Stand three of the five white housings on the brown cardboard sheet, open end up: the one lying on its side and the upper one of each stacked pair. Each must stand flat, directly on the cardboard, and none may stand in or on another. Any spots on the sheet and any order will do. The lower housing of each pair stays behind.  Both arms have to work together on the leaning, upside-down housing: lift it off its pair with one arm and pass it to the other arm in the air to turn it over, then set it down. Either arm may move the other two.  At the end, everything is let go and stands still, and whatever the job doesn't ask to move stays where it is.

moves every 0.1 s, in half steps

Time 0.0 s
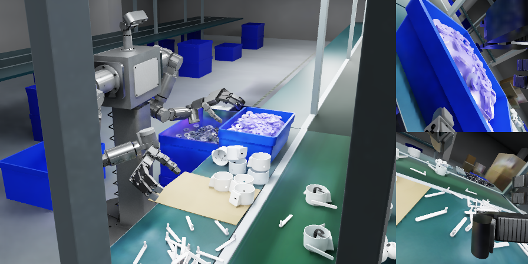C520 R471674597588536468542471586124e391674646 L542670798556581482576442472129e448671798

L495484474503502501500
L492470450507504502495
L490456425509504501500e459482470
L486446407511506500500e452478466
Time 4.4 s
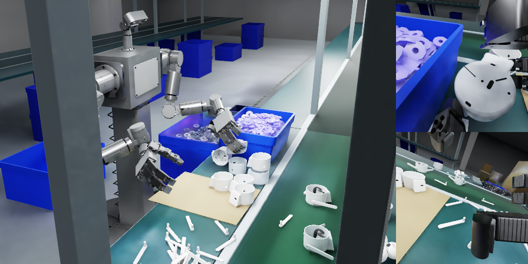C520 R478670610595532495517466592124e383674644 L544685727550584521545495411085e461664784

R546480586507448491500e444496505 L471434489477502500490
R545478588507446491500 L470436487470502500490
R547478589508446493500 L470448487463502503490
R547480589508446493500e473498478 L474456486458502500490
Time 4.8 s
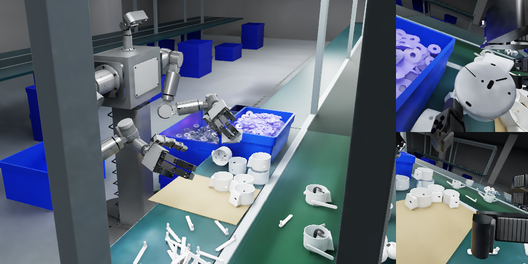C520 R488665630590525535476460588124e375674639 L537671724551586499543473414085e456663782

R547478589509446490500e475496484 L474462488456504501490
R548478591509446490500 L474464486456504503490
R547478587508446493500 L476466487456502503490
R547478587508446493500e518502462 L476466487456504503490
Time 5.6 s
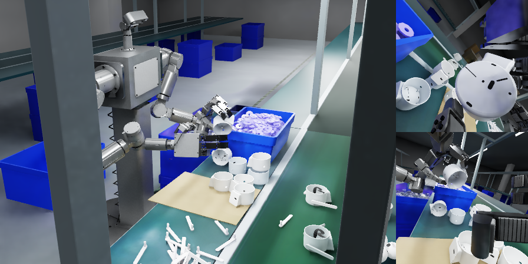C520 R509655669536506593416459535124e388673620 L527657718547567443541426447085e448661779

R547476587507446491500e589484451 L476466487458504502490e501500502
R548476585507446491500e593478464 L477470489460504502490e503502503
R542480576508452493500 L481472490465504502490
R538480571505458492500 L484476491471502502490
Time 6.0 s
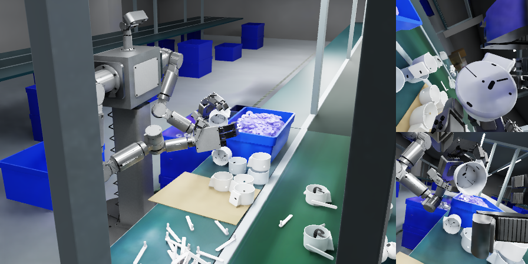C520 R518652687499499600407463499124e406669612 L523651716545549425541415468085e449660778

R522488537502478495500 L490486495485502499490
R505496507
hold
hold
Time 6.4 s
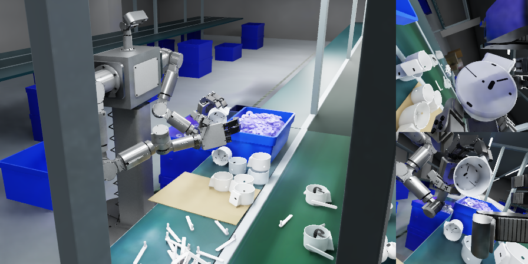C520 R519650690492498600407465492124e412668613 L522649715544546423541413472085e450660777

hold
R502500523503498503500
R504500545506498504500
R503498554
R501494555
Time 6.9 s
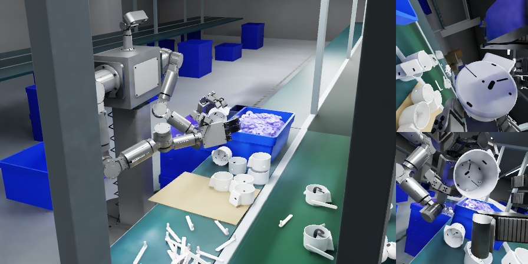C520 R520650698492496600408463491124e413669618 L522649715544546423541413472085e450660777

R501496544e500508547
R501496533e498508541
R500496517503498501460
R499498504501498502460
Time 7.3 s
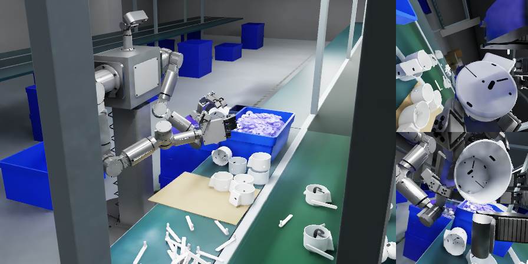C520 R520650704492496600408462491079e414670625 L521649715544545423540413472085e450660777

R500500500500500500460
R500500500500500500460e495504508
R500500500500500500460
R500500500500500500460
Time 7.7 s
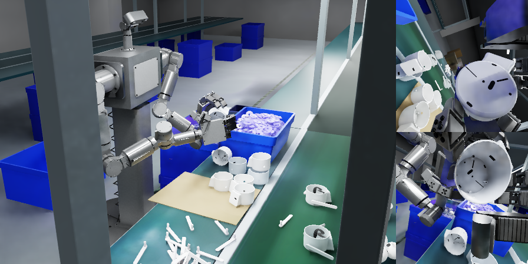C520 R520650704492496600408462491074e414670625 L521649715544545423540413472085e450660778

R500500500500500500460
hold
hold
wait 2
L502500499500500500540
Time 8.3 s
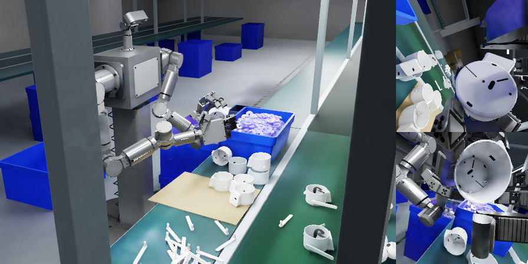C520 R520650704492496600408462491074e413670625 L521649715544545423540413472085e450660778

L502500499500500500540
L500500500501500502540
L500500500500500500516
L500500500500500500513
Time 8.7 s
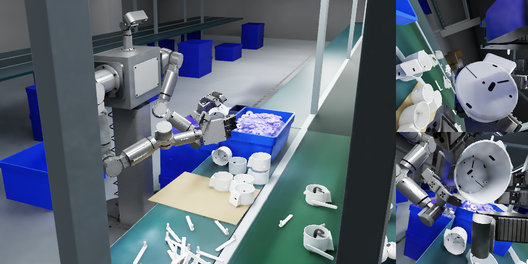C520 R520650704492496600408462491073e413670625 L522649715544546423541413472119e450660778

L500500500501500502505
hold
hold
hold
R496506472493498498490 L501498527
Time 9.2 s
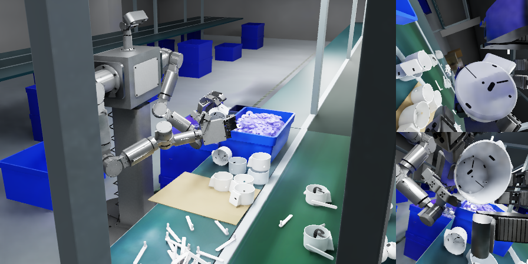C520 R520650704491497600408463490073e414669623 L522649716544546423541413472121e450660778

R494514443487494494490 L501496555
R491528427469488486490 L518490562511500507500
R487540422453482481490 L532486559523502515500
R488542419449478478490 L549484525533502522500
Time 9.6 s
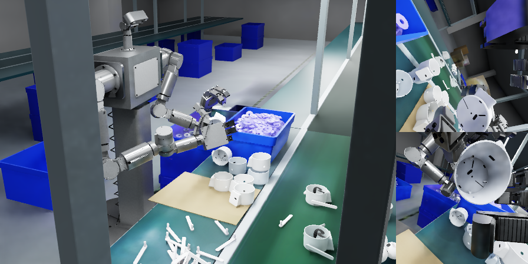C520 R518656689481523596405471488073e414664605 L526646727537558428548421461121e449662780

R486542420449478478490 L559484487542504527500
R485542423448480479490 L561482476544504529500e543506506
R487540422449478478490 L562482478546504528500e565506510
R487540422450478480490 L563486475546504528500
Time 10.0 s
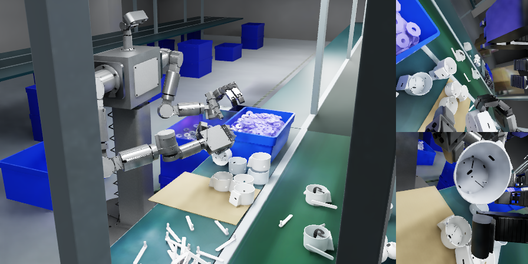C520 R515665671474560575403481482073e414657593 L539643722516585451560452436122e460662781

R485542423450480480490 L564486472546502526500
R484542421449478478490 L568496469547498523500
R485538423450478480490 L569504467548494521500
R484538425450478480490 L570526458548488516500
